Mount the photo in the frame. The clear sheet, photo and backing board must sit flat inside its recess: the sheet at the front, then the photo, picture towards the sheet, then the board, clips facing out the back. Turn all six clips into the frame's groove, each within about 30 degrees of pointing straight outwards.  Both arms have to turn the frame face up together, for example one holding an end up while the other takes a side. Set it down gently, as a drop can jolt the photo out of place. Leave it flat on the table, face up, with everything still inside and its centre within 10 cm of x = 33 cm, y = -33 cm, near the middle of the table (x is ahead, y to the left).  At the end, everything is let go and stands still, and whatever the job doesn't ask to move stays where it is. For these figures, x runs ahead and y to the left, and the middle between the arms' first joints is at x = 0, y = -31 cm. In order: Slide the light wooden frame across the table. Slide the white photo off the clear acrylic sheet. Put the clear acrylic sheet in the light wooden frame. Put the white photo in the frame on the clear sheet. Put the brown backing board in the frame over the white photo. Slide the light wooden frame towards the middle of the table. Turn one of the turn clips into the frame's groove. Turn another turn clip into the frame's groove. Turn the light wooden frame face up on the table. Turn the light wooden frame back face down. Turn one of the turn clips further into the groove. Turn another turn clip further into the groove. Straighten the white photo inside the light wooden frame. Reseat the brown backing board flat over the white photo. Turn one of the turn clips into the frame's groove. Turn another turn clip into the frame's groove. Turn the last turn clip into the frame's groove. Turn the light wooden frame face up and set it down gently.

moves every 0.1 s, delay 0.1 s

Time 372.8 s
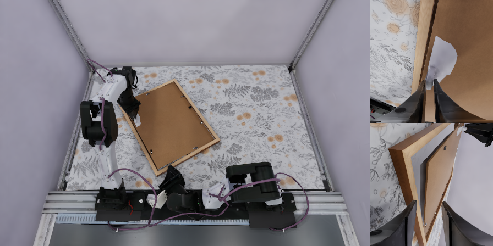C561 R479726322441534573486406532036 L435725384484599498574513566009

R485502518
R484501516
R483500515
R486500511
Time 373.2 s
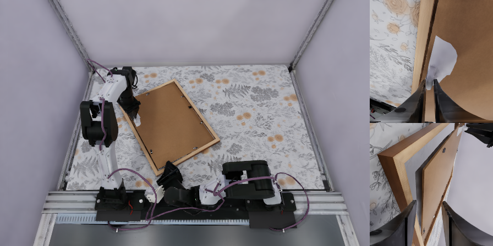C561 R477726326442534574486406532036 L435725384484599498574513566009

R489501507
R492501504
R493501504
R493500504
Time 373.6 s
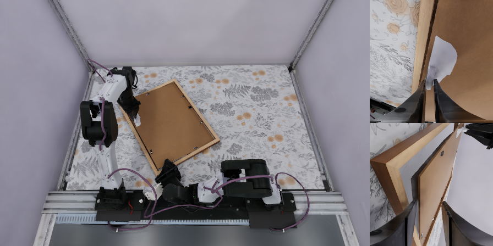C561 R476726327442534574486406532036 L435725384484599498574513566009

R493500504
R494500503
R497500502
R499500501
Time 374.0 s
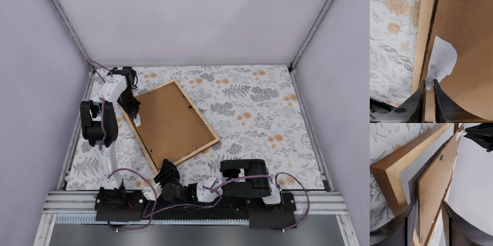C561 R474727328440534573486407533036 L435725384484599498574513566009

R499500500
hold
hold
hold
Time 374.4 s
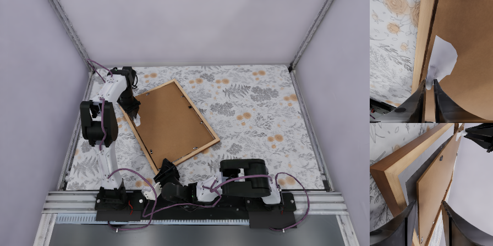C561 R474727328440534572487407533036 L435725384484599498574513566009

hold
hold
hold
hold
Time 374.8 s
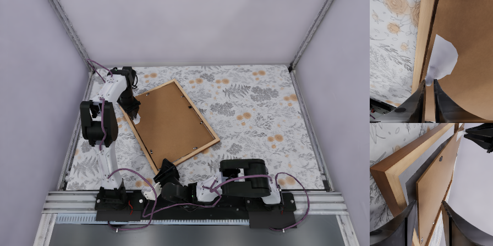C561 R474727328440534572487407533036 L435725384484599498574513566009

hold
hold
hold
hold
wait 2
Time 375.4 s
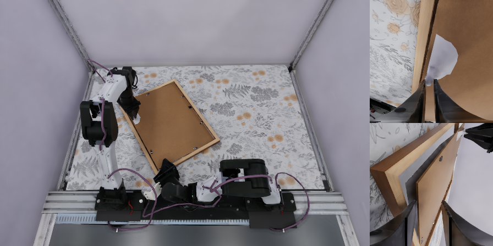C561 R474727328440534572487407533036 L435725384484599498574513566009

hold
hold
hold
hold
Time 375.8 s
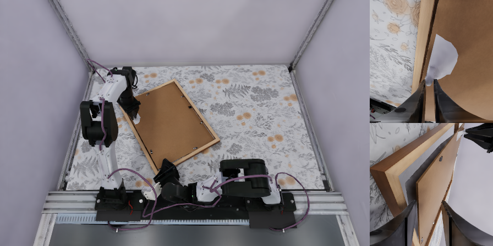C561 R474727328440534572487407533036 L435725384484599498574513566009

hold
hold
hold
hold
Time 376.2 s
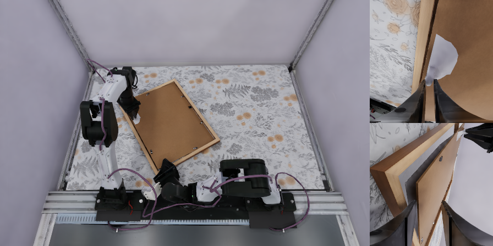C561 R474727328440534572487407533036 L435725384484599498574513566009

hold
R498501504
R495503508501501501500
R491504510
R489505512502500501500
R492503508
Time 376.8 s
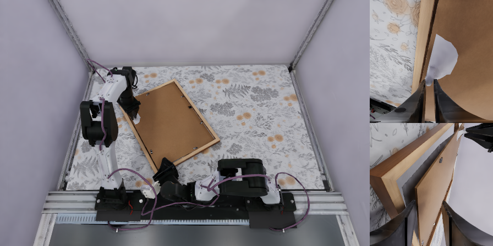C561 R472728330441533574488406533036 L435725384484599498574513566009

R494501503
R496502499501498500490
R496503498501498501490
R497503497502498501483
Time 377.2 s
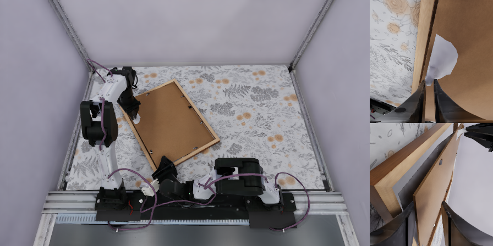C561 R472729332442533574488406532027 L435725384484599498574513566009

R497501498502499502490
R498501497503499502485
R498500497503499503491
R499499497503499502494
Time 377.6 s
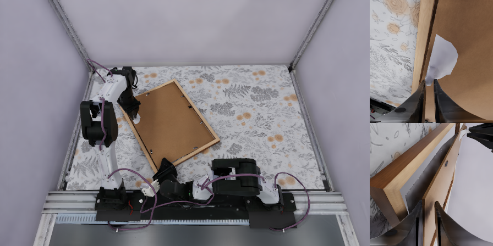C561 R472731332441531575490406532012 L435725385483599499574513566009

R499497497503499502500
R500497497
R500497497
R500498497
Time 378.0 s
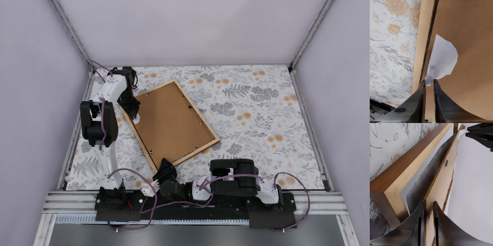C561 R471730332441530575491405531012 L434725385483599499574513566009

R500498497
R500499497
R500500497
R500501497
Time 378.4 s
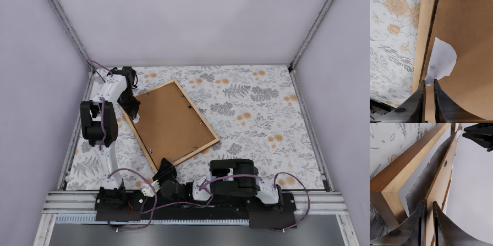C561 R471730332440528575492405529011 L435725385483599499574513566009

R500502497
R500502498
R501502498
R500502498
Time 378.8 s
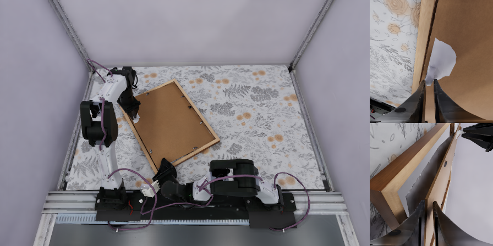C561 R471729331440528575492405529011 L434725384483599498574514566009

R500502499
hold
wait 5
L500500501500501500514
L500500501500500500510
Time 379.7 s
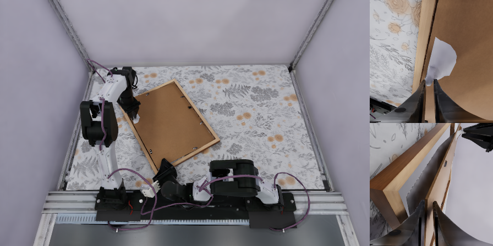C561 R471730331440528575491405529011 L434725384483599498574514566009

L500500501500500500509
hold
hold
hold
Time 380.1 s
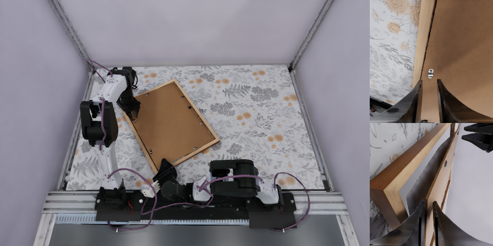C561 R471730331440528575491405529011 L435725384484599498574514566019

hold
hold
L500488497502502496500
L499476492505503492500
L499476483509506485495
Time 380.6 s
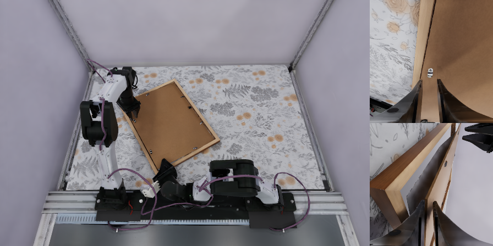C561 R471730331440529575491405529011 L435725384486599498574512566019

L497478475513508479495
L496485470516511473493
L499491475520513469500
L503497479522515467495
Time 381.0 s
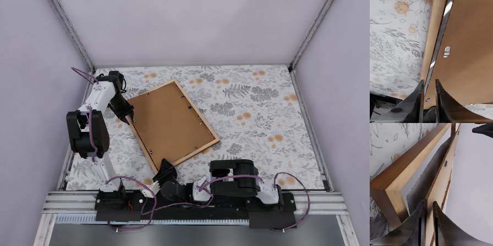C561 R471730331440529575491405529011 L432720372507600506576491564011

L506498480524515466500
L510499484526515466500
L512499486528514465500
L515503489530513466500
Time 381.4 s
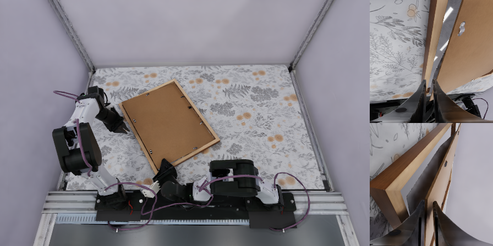C561 R471730331440529575491405529011 L432722363538591518572459556008

L518505491531511466500
L520508494531509468500
L520507498531507470500
L519508501531505471492
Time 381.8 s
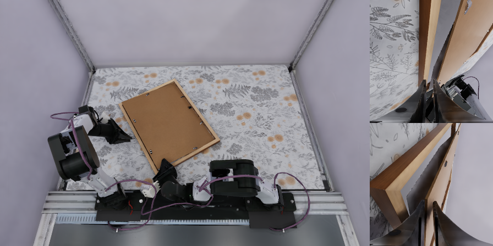C561 R471730331440529575491405529011 L437728357566568533554427543006

L518510500529504471492
L513506502523503479500
L508498504519503487500
L503491508517502493500
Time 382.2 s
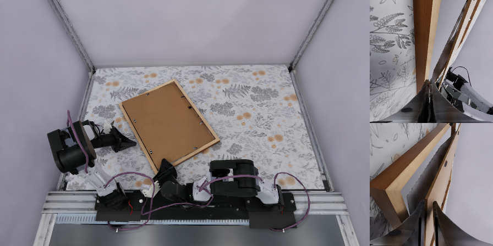C561 R471730331440529575491405529011 L440732356577551539540415534000

L502490506514502496500
L502493503510501496500
L502494502508501496500
L502495500507501497500
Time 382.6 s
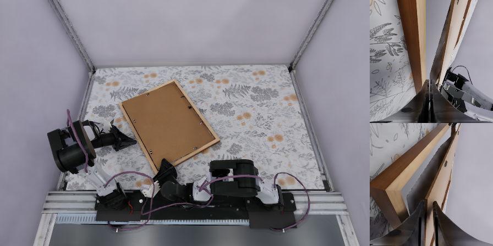C561 R471730331440529575491405529011 L441730357578545542538411526000

L502496500504501498500
L502498499
hold
hold
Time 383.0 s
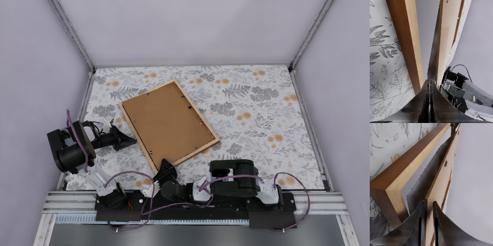C561 R471730331440529575491405529011 L441730357579543543536410523000

hold
hold
L503497502500500499515
L507494505501500497515
L509492507502500496527
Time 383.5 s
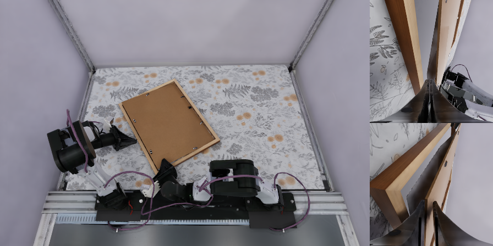C561 R471730331440529575491405529011 L441729358580542544536409522015

L511490509502500496515
L511488510502500496522
L510488510502500496513
L507491508501499496509
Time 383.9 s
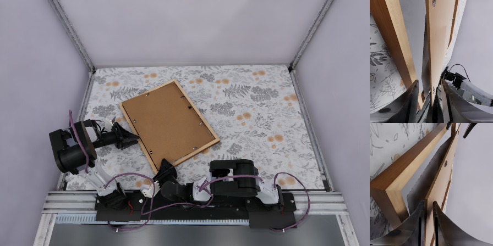C561 R471730331440529575491405529011 L444727360581539544534408519039

L504494505500499497500
L506497506
L510498508
L513500511
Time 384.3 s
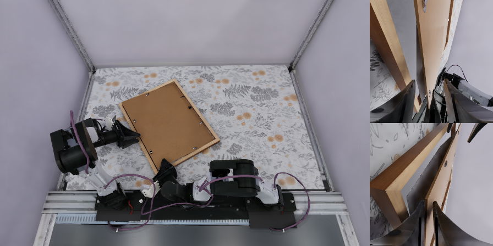C561 R471730331440529575491405529011 L445727361582537545532407519039

L513501514
L508502519499499502500
L504503522498498503500
L499505525497498505500
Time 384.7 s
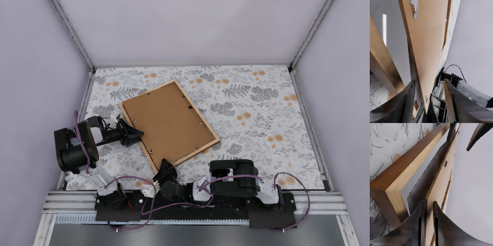C561 R472730331441529575491405529011 L450727363583536543530407519039

L496507529497498506500
L491507531498497507500
L491507527497497507500
L492507522497497506500
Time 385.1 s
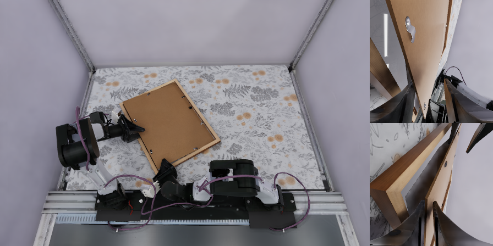C561 R471730331440529575491405529011 L449727368582538543532407519039

L494507517496498506500
L495506515496498505500
L495506515496498505500
L494506516496498505500
